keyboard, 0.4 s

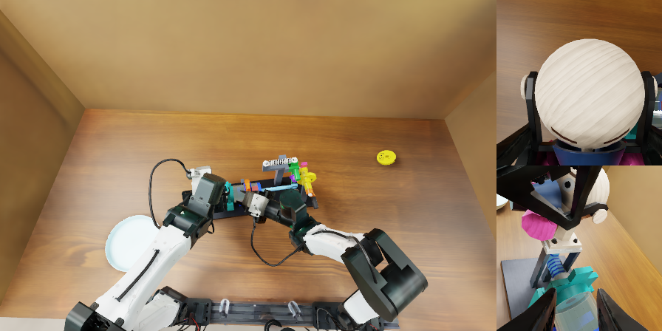R -19 755 305, -85 26 46, 34 -40 85, 32. L -129 730 308, -9 76 65, 99 -1 14, 73. Camera 895, 0 87 49, 100 0 0

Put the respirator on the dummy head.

L> a2 f2 w1 x12
